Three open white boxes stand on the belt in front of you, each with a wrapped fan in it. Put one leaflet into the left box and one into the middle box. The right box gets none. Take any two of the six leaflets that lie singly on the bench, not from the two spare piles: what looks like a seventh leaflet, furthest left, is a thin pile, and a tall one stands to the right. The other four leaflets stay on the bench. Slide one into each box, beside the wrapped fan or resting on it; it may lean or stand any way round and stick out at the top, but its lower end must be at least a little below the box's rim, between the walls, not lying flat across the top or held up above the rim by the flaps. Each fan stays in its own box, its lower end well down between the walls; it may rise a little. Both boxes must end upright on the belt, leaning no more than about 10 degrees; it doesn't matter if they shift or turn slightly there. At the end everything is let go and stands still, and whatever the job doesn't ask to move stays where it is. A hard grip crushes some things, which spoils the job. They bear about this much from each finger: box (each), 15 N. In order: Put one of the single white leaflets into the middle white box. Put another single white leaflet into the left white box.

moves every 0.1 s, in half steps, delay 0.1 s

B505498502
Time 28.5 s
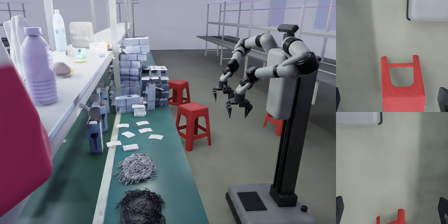C520 R593639688502600501400502495089e640550745 L597635600499600502600501506089e653549546

R500502504 B509496502
R502502506 B514495501
B517493502
B518493501
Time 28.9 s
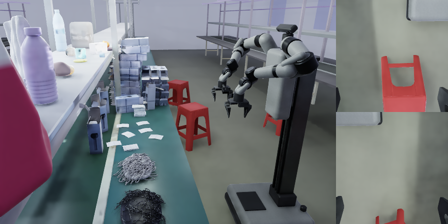C520 R591639689502600501400502494089e637550746 L595635600499600502600501506089e651549547

B518493501
B518493502
B517493501
B517492501
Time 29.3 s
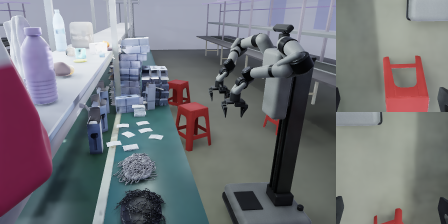C520 R587639690502600501400502494089e633550747 L591635601499600502600501506089e647549548

B517492501
B518492502
B518493502
B518493502
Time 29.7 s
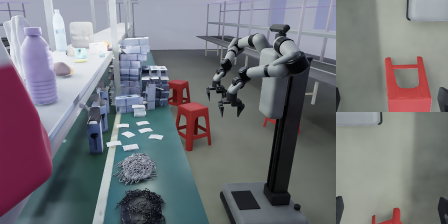C520 R582639691502600501400502494089e628550749 L586635602499600501600501507089e643549549

B518493501
B518493501
B518492501
B518492501
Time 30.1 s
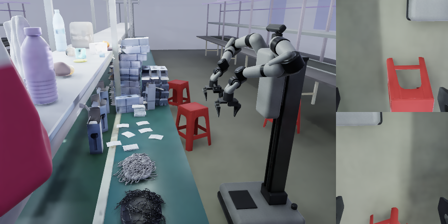C520 R577639692502600501400502493089e623550750 L582635603499600501600501507089e639549551

B518492501
B517493501
B517493501
B517493502
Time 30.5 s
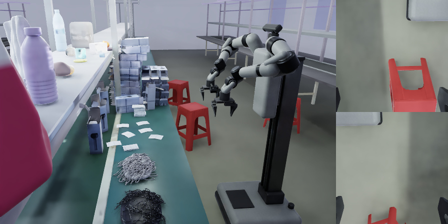C520 R572639694502600501400502493089e618550751 L577635605499600501600501507089e634549552

B518493502
B518492502
B518492501
B518492501
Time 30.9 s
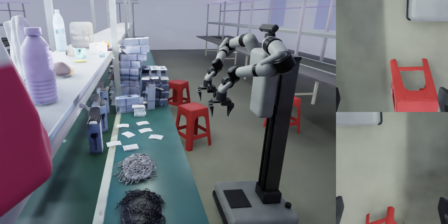C520 R568639695502600501400502493089e613550753 L573635606499600501600501507089e630549553

B518493501
B518493501
B517493501
B517493501
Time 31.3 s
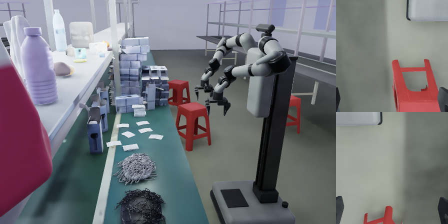C520 R563639696502600501400502493089e608550754 L568635607499600501600501508089e625549555

B517492502
B518492502
B518492501
B518493501
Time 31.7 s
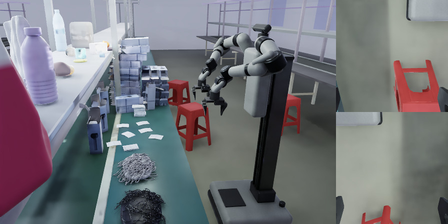C520 R558639697502600501400502492089e604550755 L564635608499600501600501508089e621549556

B518493501
B518493501
B518493502
B518492502
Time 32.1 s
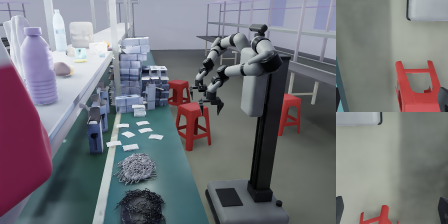C520 R553639698502600501400502492089e599550757 L559635610499600501600501508089e617549558

B517492501
B517492501
B517493501
B518493502
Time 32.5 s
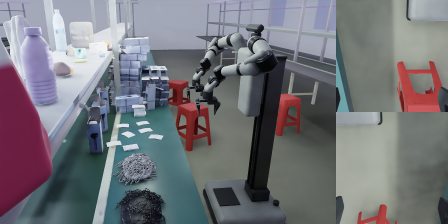C520 R548639700502600501400502492089e593550758 L554635611499600501600501508089e612549559

B518493502
B518493501
B518492501
B518492501
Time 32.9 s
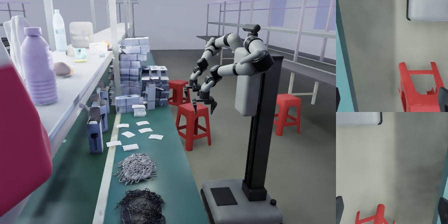C520 R543639701502600501400502492089e588550759 L550635612499600501600501509089e607549560

B518492501
B518493502
B517493502
B517493501
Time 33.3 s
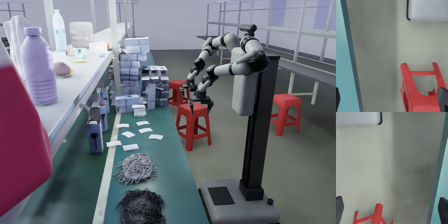C520 R539639702502600501400502491089e584550760 L546635613499600501600501509089e603549562

B517493501
B518492501
B518492501
B518492501
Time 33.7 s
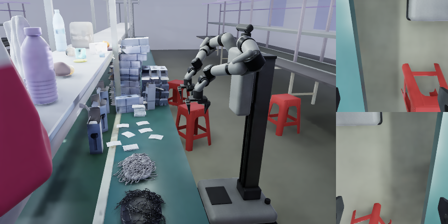C520 R534639703502600501400502491089e578550762 L541635614499600501600501509089e599549563

B518492502
B517493502
B517493501
B517493501
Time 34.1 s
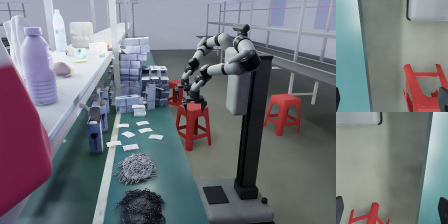C520 R529639704502600501400502491089e574550763 L537635615499600501600501510089e595549564

B518493501
B518492501
B518492502
B518492502
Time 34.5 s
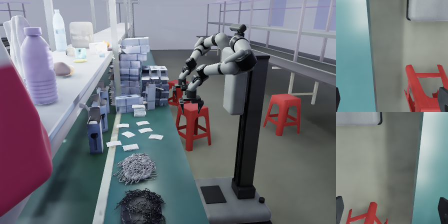C520 R524639705502600501400502490089e569550764 L531635617499600501600501510089e590549566

B518493501
B518493501
B518493501
B517493501
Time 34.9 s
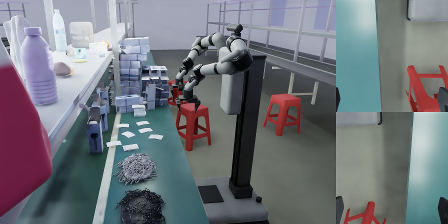C520 R519639706502600501401502490089e564550765 L527635618499600501599501510089e585549567

B517492501
B517492502
B518492502
B518493501
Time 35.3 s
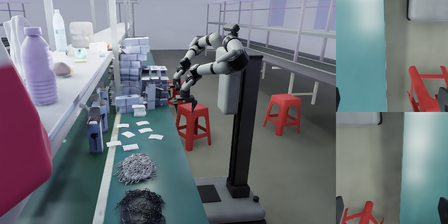C520 R515639707502600501401502490089e559550766 L523635619499600501599501510089e582549568

B518493501
B518493501
B518493501
B518492502
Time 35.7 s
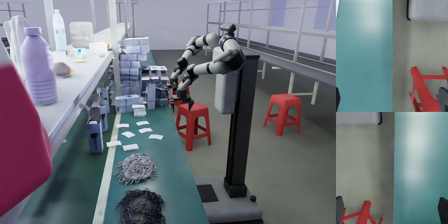C520 R510639708502600501401502490089e554550768 L518635620499600501599501511089e577549569

B517492502
B517492502
B517493501
B518493501
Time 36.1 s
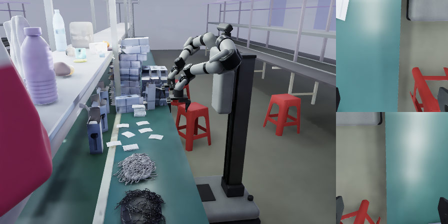C520 R505639709502600501401502489089e549550769 L513635621499600501599501511089e572549571

B518493501
B518492501
B518492501
B518492502
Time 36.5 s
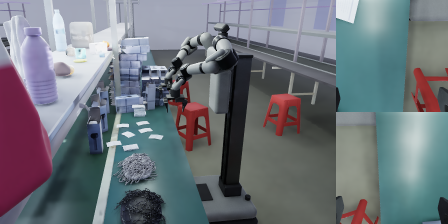C520 R501639710502600501401502489089e544550770 L509635622499600501599501511089e568549572

B518493501
B517493501
B517493501
B517493501
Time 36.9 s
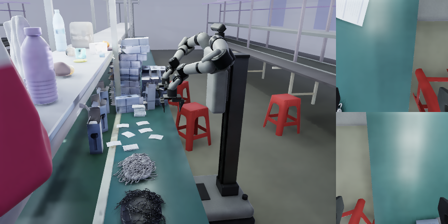C520 R495639712502600501401502489089e539550771 L504635623499600501599501511089e563549573

B518492502
B518492502
B518492502
B518493501
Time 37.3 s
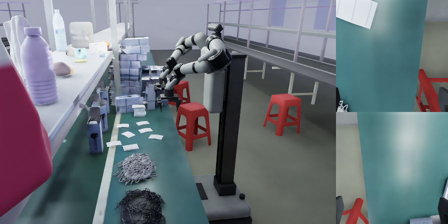C520 R491639712502600501401502489089e534550772 L500635624499600501599501512089e559549574

B518493501
B517493501
B517492501
B517492501
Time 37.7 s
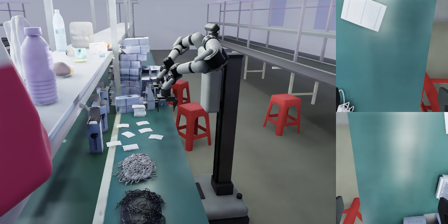C520 R486639713502600501401502488089e529550773 L496635625499600501599501512089e555549575

B518492502
B518493502
B513495501
B508496500
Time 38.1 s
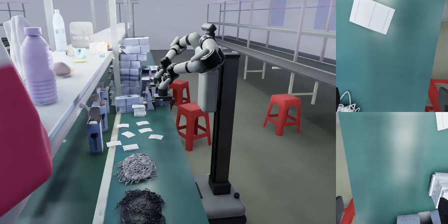C520 R482639714502600501401502488089e525550774 L491635626499600501599501512089e551549576

hold
hold
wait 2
R498502498500494500489 L500504500500506500489
R495506495500490500489 L500508502500512500489
